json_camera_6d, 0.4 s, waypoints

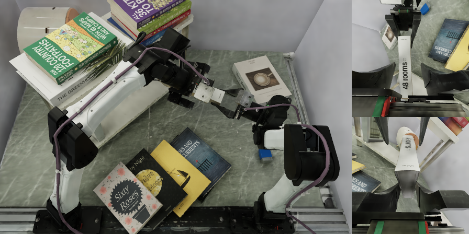R 139 -64 953, -91 -40 14, 40 -92 -3, 40. L 60 -83 867, 71 31 63, -40 92 1, 74. Camera 957, 4 -51 -86
{"right": {"position": [0.139, -0.064, 0.953], "rotation": [-0.137, -0.029, -0.990, 0.397, -0.917, -0.028], "gripper": 0.040}, "left": {"position": [0.060, -0.083, 0.867], "rotation": [0.575, 0.255, -0.778, -0.399, 0.917, 0.006], "gripper": 0.074}}

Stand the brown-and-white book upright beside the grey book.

{"right": {"position": [0.138, -0.062, 0.958], "rotation": [-0.138, -0.047, -0.989, 0.396, -0.918, -0.012], "gripper": 0.028}, "left": {"position": [0.065, -0.085, 0.864], "rotation": [0.553, 0.259, -0.792, -0.403, 0.915, 0.018], "gripper": 0.074}}
